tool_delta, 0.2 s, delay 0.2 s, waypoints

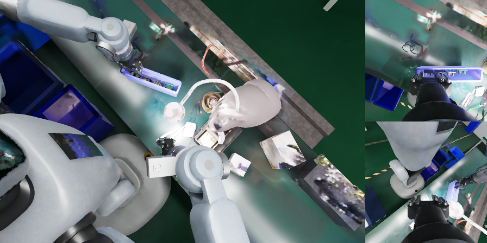R -78 762 53, -37 91 19, -4 -22 97, 44. L -200 944 387, 3 100 -1, 93 -3 -38, 41. Camera 1010, 0 98 19, 100 0 0

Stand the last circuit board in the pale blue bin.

R500500500500500500501 L500500500500500500513
